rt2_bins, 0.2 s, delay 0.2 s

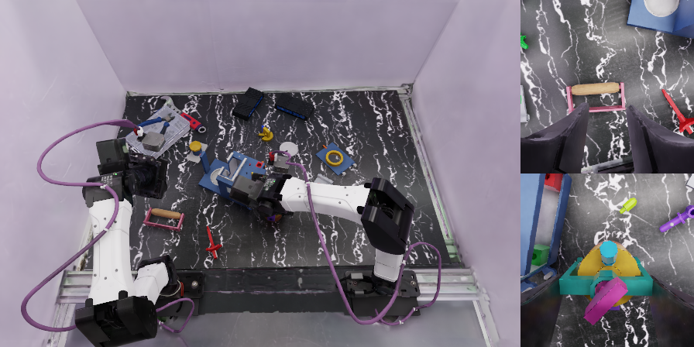R 224 2 95, 61 -14 -78, -22 -98 0, 79. L 229 315 204, 62 -17 -77, -27 -96 0, 35. Camera -178 29 962, 50 1 -87, -1 -100 -1

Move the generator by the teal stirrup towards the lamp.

0 128 128 130 128 127 127 143 128 128 128 128 128 128 152
